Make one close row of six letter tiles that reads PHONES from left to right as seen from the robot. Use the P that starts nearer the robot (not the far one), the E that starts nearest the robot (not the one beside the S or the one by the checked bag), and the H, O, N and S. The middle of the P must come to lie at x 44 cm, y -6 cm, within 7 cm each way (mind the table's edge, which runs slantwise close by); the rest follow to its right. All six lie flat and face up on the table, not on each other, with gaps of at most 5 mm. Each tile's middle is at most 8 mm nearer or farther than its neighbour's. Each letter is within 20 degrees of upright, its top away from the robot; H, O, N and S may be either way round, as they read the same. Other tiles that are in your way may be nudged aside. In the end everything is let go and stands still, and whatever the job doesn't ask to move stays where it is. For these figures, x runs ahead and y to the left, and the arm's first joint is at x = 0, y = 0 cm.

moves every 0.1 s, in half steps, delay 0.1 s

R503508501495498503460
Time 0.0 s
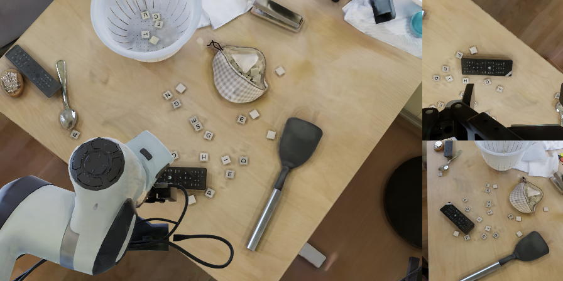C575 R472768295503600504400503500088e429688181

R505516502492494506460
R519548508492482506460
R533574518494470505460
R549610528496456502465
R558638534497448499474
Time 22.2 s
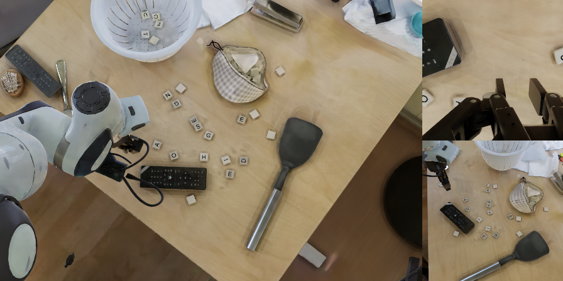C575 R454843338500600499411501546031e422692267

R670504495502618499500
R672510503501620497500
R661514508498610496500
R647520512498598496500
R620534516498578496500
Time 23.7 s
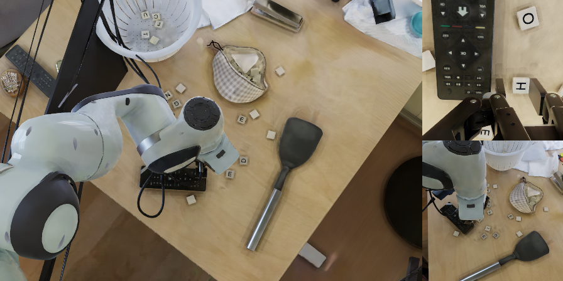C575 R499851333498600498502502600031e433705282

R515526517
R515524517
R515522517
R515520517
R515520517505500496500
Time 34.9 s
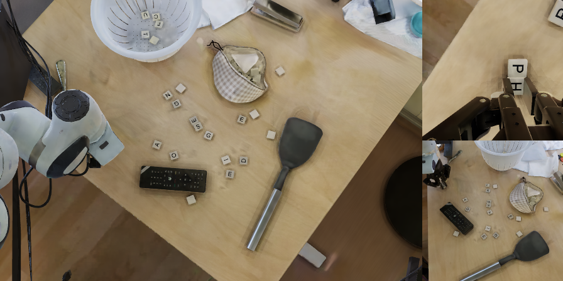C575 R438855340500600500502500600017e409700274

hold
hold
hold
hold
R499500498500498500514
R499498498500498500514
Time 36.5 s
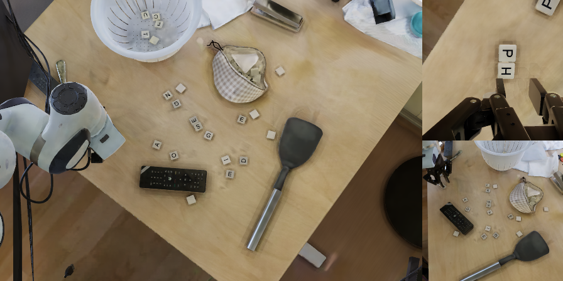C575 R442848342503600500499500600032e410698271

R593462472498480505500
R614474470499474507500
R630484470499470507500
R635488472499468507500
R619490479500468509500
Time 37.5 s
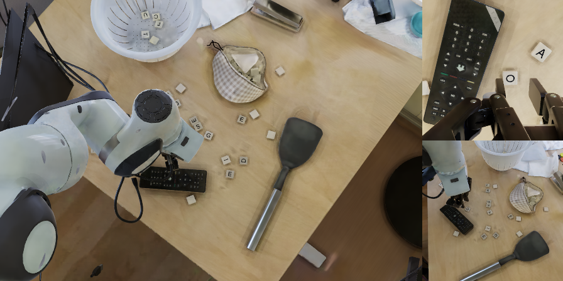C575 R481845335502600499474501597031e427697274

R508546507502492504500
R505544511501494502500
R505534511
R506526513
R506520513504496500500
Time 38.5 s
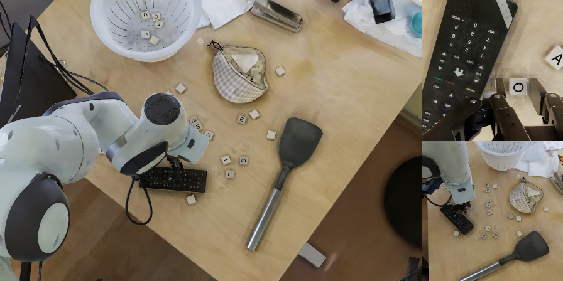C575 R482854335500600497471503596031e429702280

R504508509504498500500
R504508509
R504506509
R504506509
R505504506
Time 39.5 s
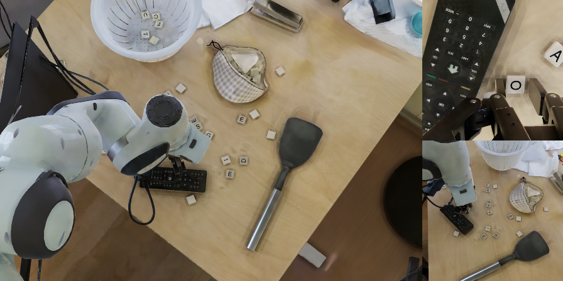C575 R483855336500600499471501596031e431703281

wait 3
R499500498500500500495
R499500498500500500495
R499500498500500500491
R499500498500500500494
R501500497500498500474
R501500497500498500479
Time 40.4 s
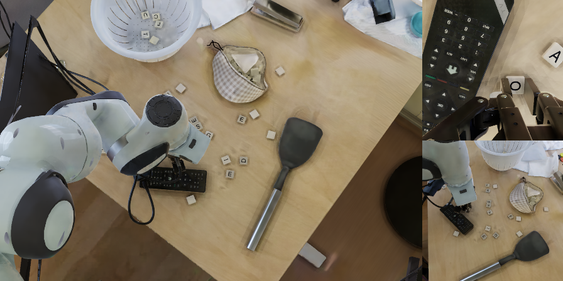C575 R482855336500600499470501596018e431703281

R499498498500500500481
R499498498500500500482
R499490498500500500482
R499482498500500500482
R499468498
R499456498
R488444499500502500490
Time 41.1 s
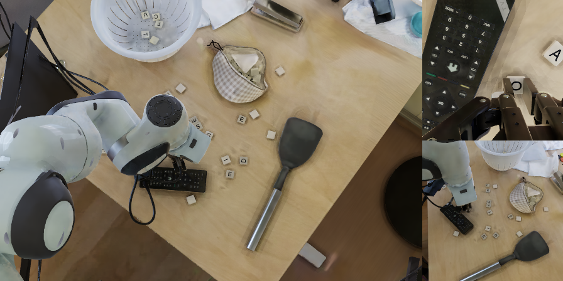C575 R484854337501600500470501595017e430702280

R476438496499504503490
R438440494497514504490
R405444492498522505490
R366458492497530504490
R341470491495536504490
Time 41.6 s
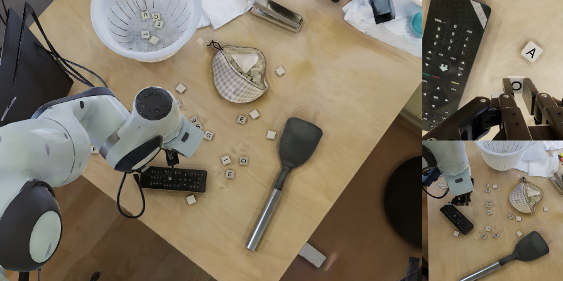C575 R478847340502600501475499597017e427698276

R345492489495536504490
R359510487496534502490
R396522485496530502490
R422528488498526501490
R454530491500520500490
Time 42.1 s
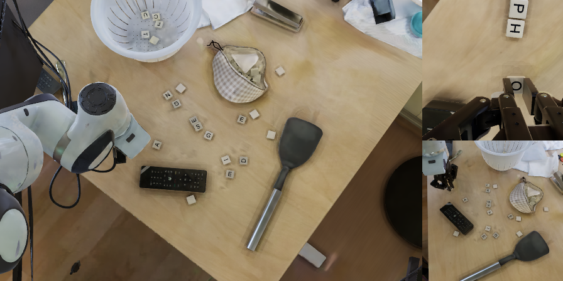C575 R449848340499600500495500600017e416697272

R475530494499514498490
R490526494499510498490
R496520495499508498490
R499516498499506498490
R500512500500506500490
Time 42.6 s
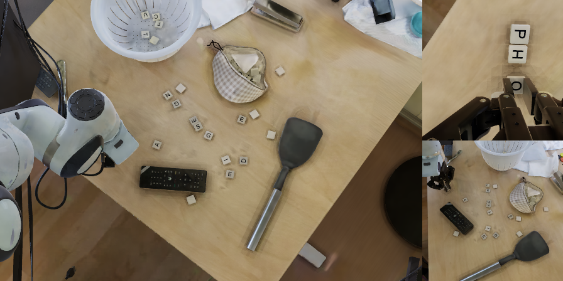C575 R446853339500600500499500600017e414699274

R499510503
R500508504
R500506504
R498504505
R498504505
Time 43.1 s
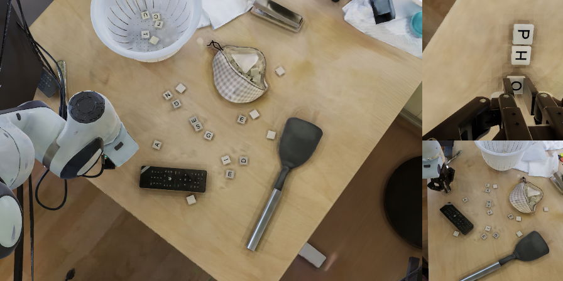C575 R446854339500600500500500600017e414699275

R498504505
R499502507
R501502506
R500502504
hold
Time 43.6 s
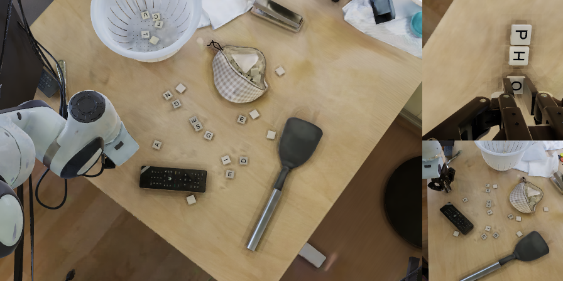C575 R446854339500600500500500600017e414700275

hold
hold
hold
hold
hold
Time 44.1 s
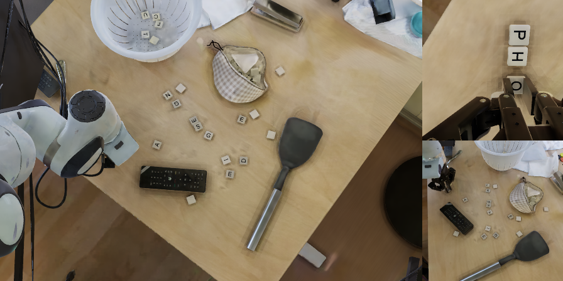C575 R446855340500600500501500600017e414700275

hold
R496498500
R493500499
R488500499
R484500499
R484498499
R486498498
R490498498
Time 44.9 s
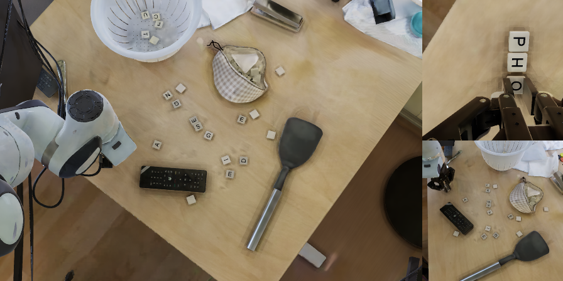C575 R445855340500600500502500600017e414700275

R493498499
R495496498
R495496498
R495496498
R496496497
R499498498
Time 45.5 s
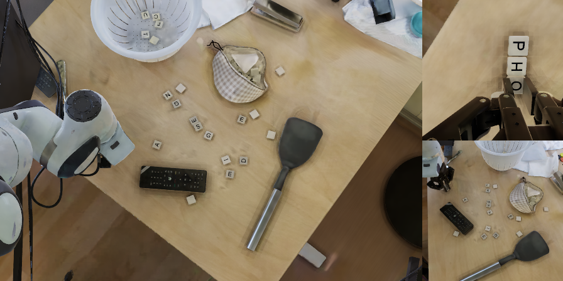C575 R443855340500600500501500600017e413700275

R501498497
R505498497
R505498496
R505498496
R502500495
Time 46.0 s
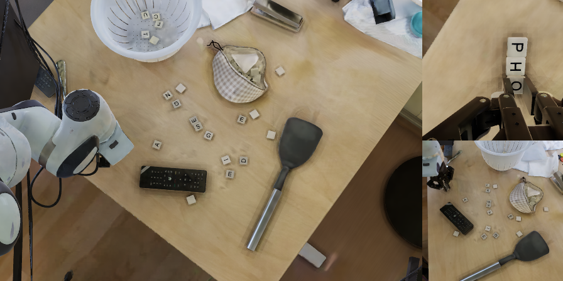C575 R443855340500600500501500600017e413700275

R500500496
R498500496
hold
hold
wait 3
R500498500500500500514
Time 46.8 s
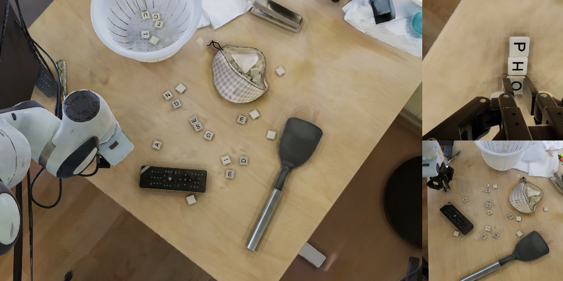C575 R443855340500600500501500600017e413700275

R500498500500500500514
R500496500500500500514
R500494500500500500508
R500486500
R499480498
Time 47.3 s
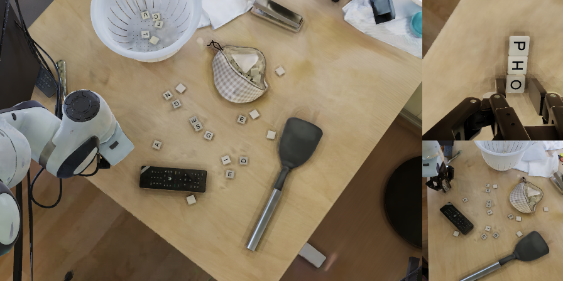C575 R444855340501600500501500600031e413700274

R497468499
R494458496
R496454502497498504500
R501454506498494505500
R525468530498482505500
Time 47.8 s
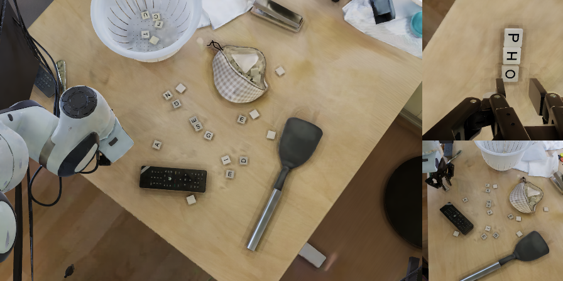C575 R445849341502600500499500600031e413698272

R548480555498470505500
R579490587498454505500
R603498615497444504500
R618508632497438504500
R622520641495434503500
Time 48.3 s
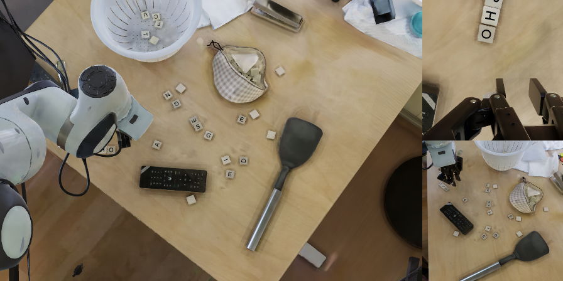C575 R456844352501600502478499597031e419698274

R610530634495436503500
R596538625494442501500
R574550605495452503500
R554560587495460503500
R533562564496470502500
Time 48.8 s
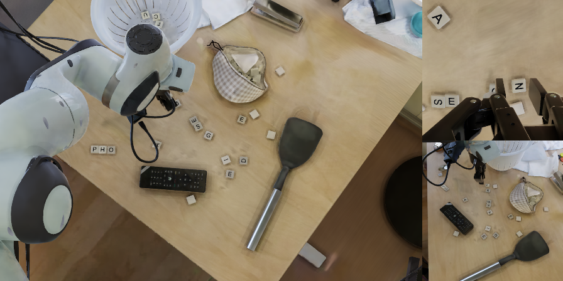C575 R477845372501600501445500583031e429710287

R520562546497478504500
R508552532497486504500
R502540523498490505500
R500528520498494505500
R499520516498494505500
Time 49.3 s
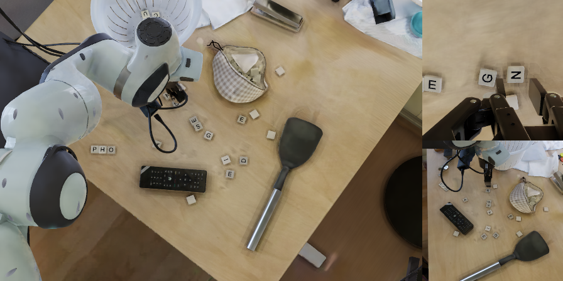C575 R480851376502600500439502579031e432717292

R498516514498496505500
R498516514498496505500
R497516512498496505500
R499516512
R502512508
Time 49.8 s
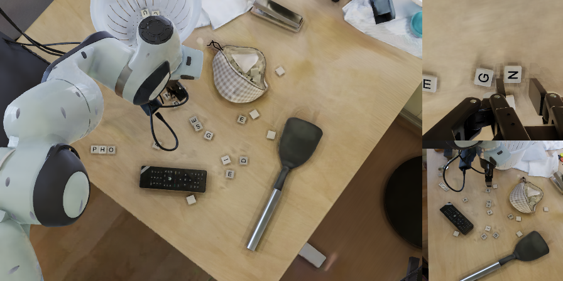C575 R479852377501600499438501578031e433719292

R500508504
R499502503
R496498502
R496498500
R497498499
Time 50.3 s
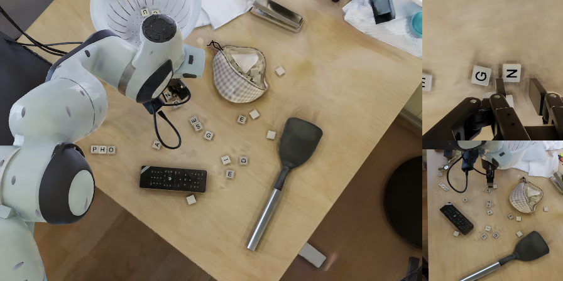C575 R480854379500600499437501578031e434721293

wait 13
R499500498
R502502499
R502504499
R502506499
R502508499
R502508499
R502510499
R502510499
R502510499
R501510497
R501510497
R501510497
R499508498
R496506497
R494502496
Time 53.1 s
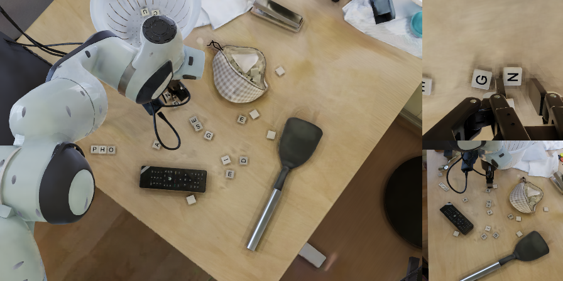C575 R479855378500600498437501578031e434721293

R490500494
R490498494
R490496494
R490496494
R490496494
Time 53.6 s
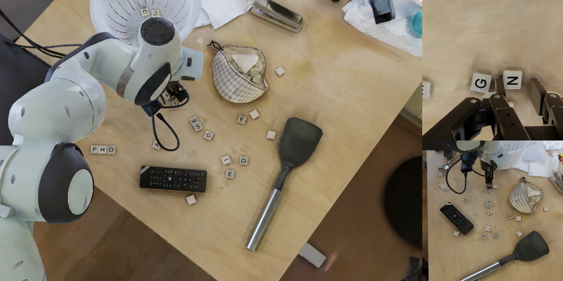C575 R479855378500600499437501578031e433721293

R490496494
R492496493
R492496493
R492496493
R492496493
R492496493
R496496495
R499496498
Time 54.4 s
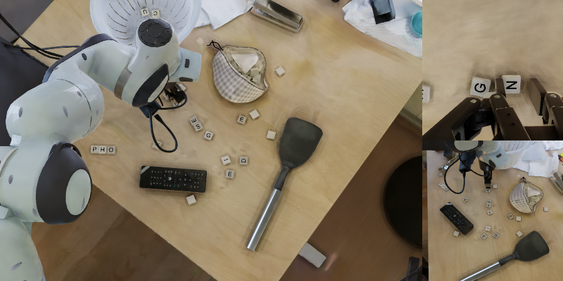C575 R477855377500600499437501578031e433720293

hold
R504496503
R504496503
R504496503
R504498503
R504498503
hold
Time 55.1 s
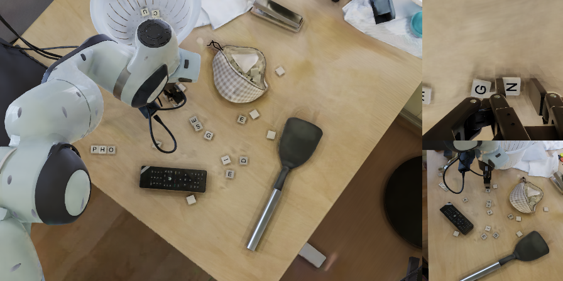C575 R477855376500600499437501578031e432720293

hold
hold
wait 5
R502502499500500500495
R503502496500500500495
R503502496500500500490
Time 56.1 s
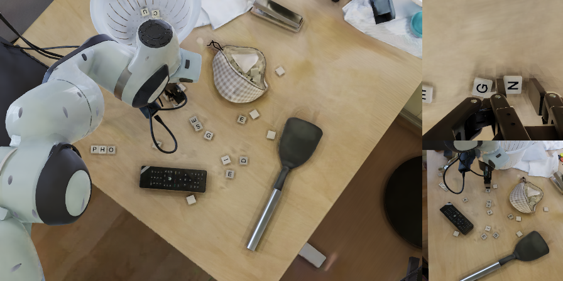C575 R478855376500600499437501578028e433720293

R503502496500500500494
R501500497500500500495
hold
hold
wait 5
R499500498500498500479
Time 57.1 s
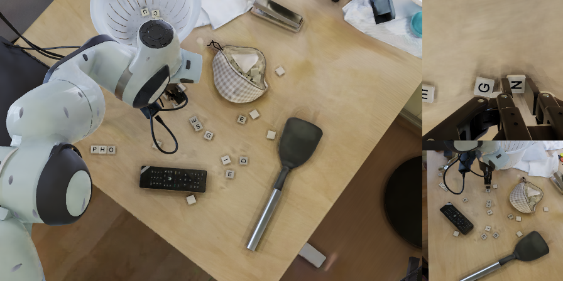C575 R478855376500600499438501578020e433720293

R500500500500498500479
R500498500500500500481
R500496500500500500482
R500488500500500500482
R502482499
R501470497
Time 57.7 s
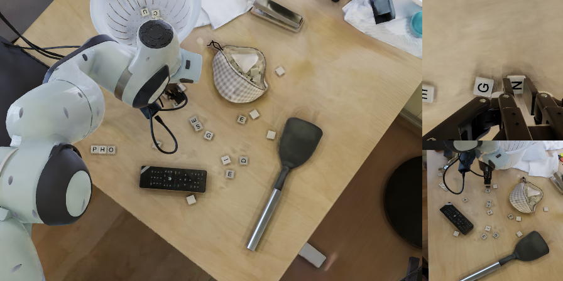C575 R478855376500600499438500578017e433719292

R501462497
R497458488497502499490
R492456479497506499490
R475468452496518500490
R457478427495532498490
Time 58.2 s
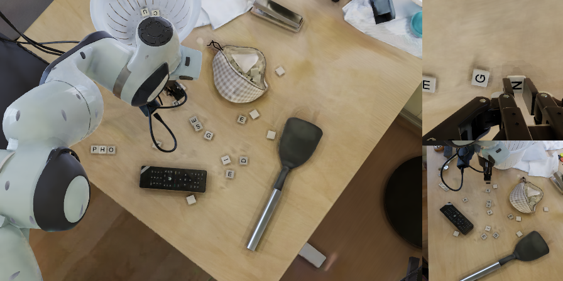C575 R477849377499600502438498579017e432715290

R435488400495548498490
R419492385496558497490
R410494374499564498490
R409490368499568498490
R417488376499564498490
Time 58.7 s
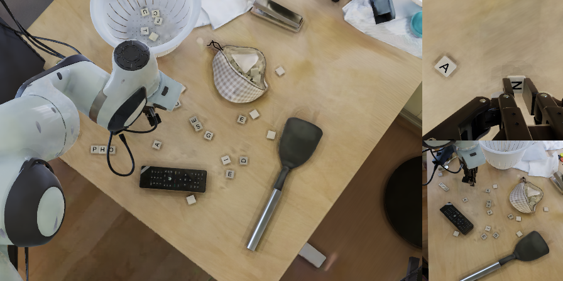C575 R465848360499600499464500593017e426705282

R429488387500560500490
R446498413502550499490
R461510432502542499490
R480518457502530499490
R492522477502522499490
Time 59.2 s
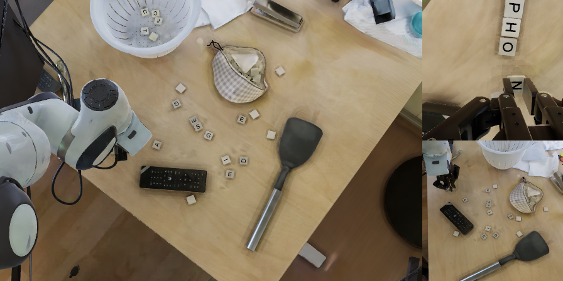C575 R452850341499600499493501600017e419697274

R497518495502516499490
R501514506502512499490
R506514513501508497490
R509516514501508497490
R511516515501508497490
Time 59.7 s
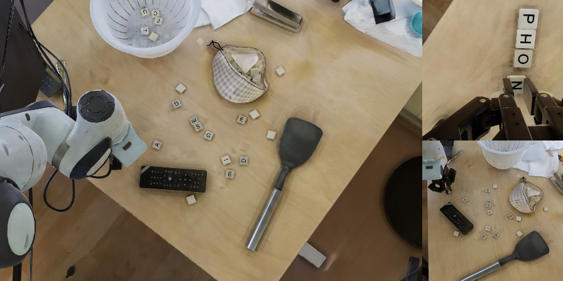C575 R450852338499600499498501600017e418697273

R511518515501508497490
R511516515501506497490
R511514515501506497490
R511514515501506497490
R512512516501506497490
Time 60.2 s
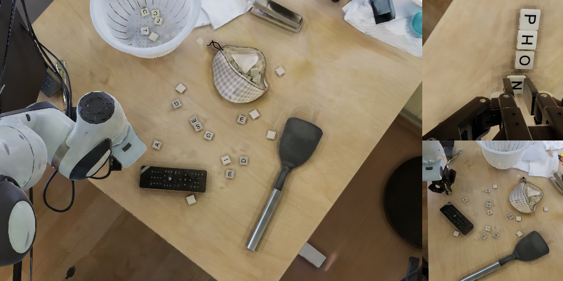C575 R450853337499600499499501600017e418698274

R512512516501506497490
R512510516
R509510515
R507508514
R504506514
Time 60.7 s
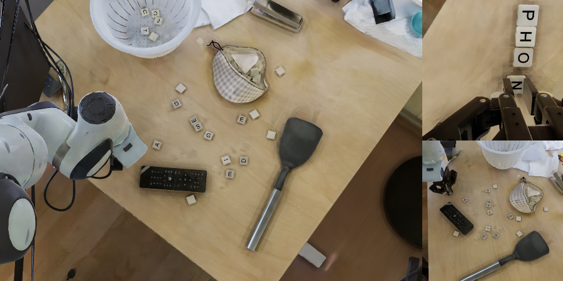C575 R451854338500600499501501600017e418699275

R502502508
hold
hold
R499496498
R498496496
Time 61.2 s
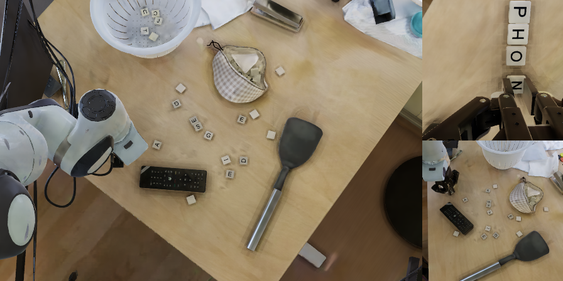C575 R451855340500600500502500600017e418700276

R498496496
R498496496
R498496496
R498496496
R498496496
R498496496
R498496496
R498496496
R496496497
R496498497
R496498497
R496498497
R498498496
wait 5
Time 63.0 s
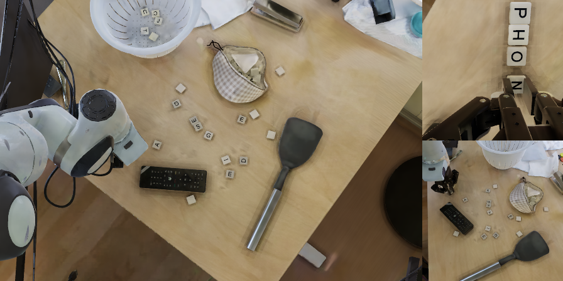C575 R451854339500600499502501600017e418700276

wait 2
R496502500
R494502501
R489502501
R485502501
R487502500
R487502500
R491502500
R494502501
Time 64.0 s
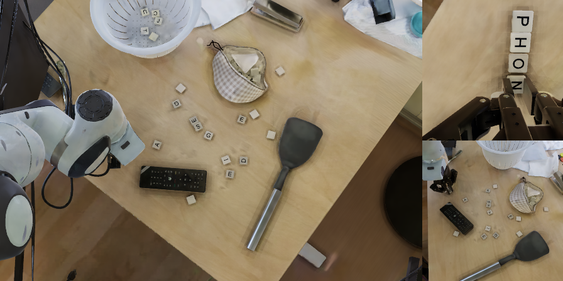C575 R449855339500600499500501600017e417700276

R496500502
hold
hold
hold
hold
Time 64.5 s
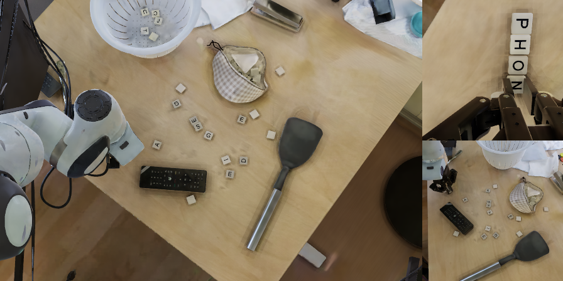C575 R449855339500600499501501600017e417700276

hold
hold
hold
R501500502502500499514
R503500501502500499514
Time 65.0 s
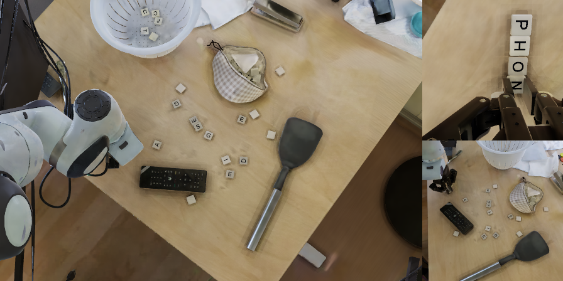C575 R448855339500600499502501600017e417700276

R503498501502500499514
R503498501500500500507
R501490502
R501482502
R502470499
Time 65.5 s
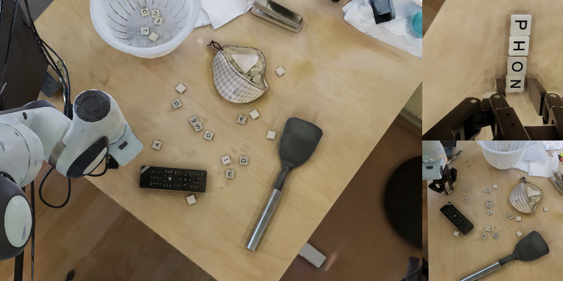C575 R448854340500600500502500600032e417699275

R503460496
R510454493
R515452489
R543454480496502502500
R570458471
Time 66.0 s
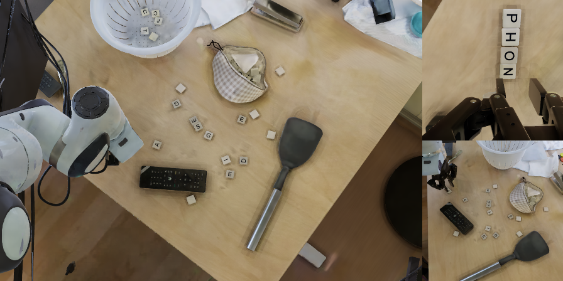C575 R450848340501600502502498600032e418696271

R605462464495506503500
R627464460495506503500
R644474459495506504500
R650482458495504504500
R649490460495502504500
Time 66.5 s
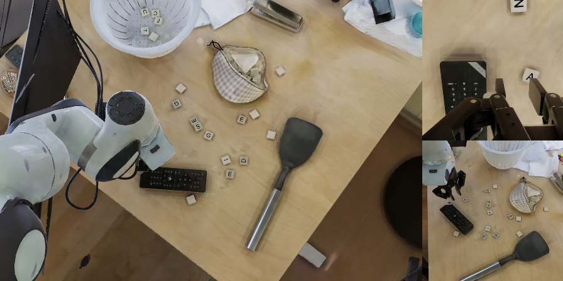C575 R474842334502600501510499600032e427692268

R648494466497502504500
R648496472497502504500
R650500476497502504500
R644516481495502504500
R632530484495502503500
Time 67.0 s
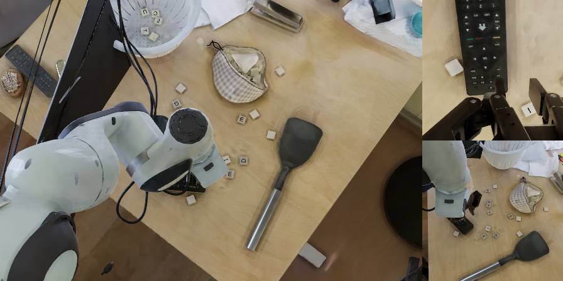C575 R498839326501600502515498599032e437693269

R607548492
R584558500495498503500
R556564507495498503500
R540564510496496502500
R526558512496496502500
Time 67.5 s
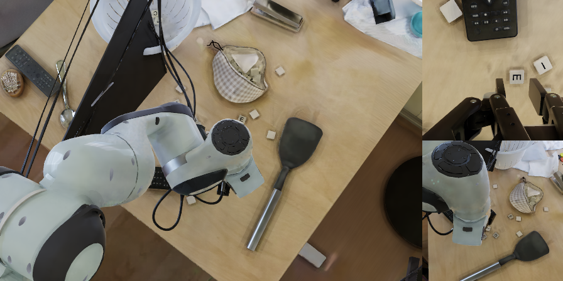C575 R515845322501600501518499598031e444698274

R519552513498494501500
R519542513498494501500
R519536513
R521530512
R521528512
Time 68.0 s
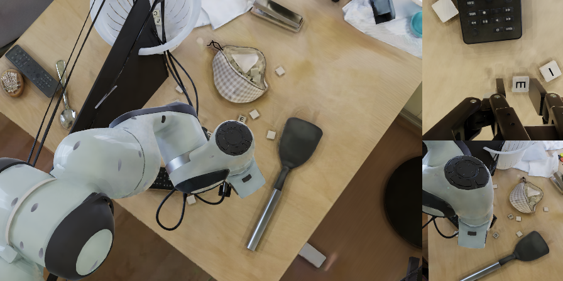C575 R515851322500600500518500598031e446703278

R520526510
R520526510
R519524508
R519522508
R519520508
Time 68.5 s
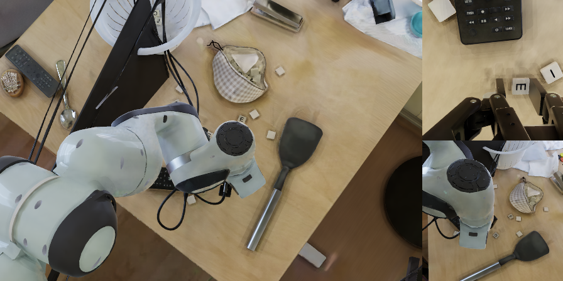C575 R515852322499600500518501598031e447704280

R520518510
R519518511
R517516508
R512514506
R505508502
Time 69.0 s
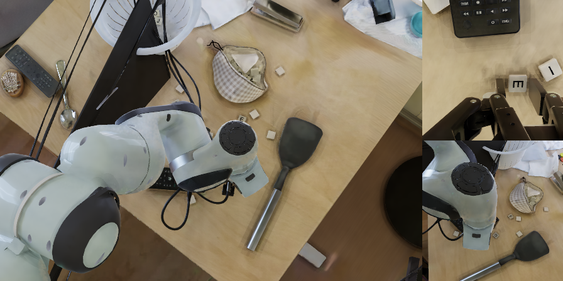C575 R518854323500600500516500599031e448706281

hold
R498498501
R496494500
R496496500
R495496498
R495496498
R495496498
R495496498
R495496498
R495496498
R495496498
R495496498
R495496498
R495496498
R495496498
R496498497
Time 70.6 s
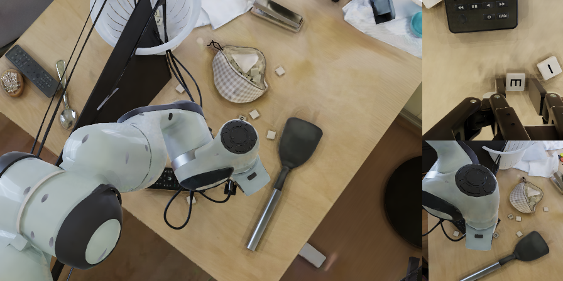C575 R518855324500600500516500599031e448707282

R496498497
hold
hold
hold
hold
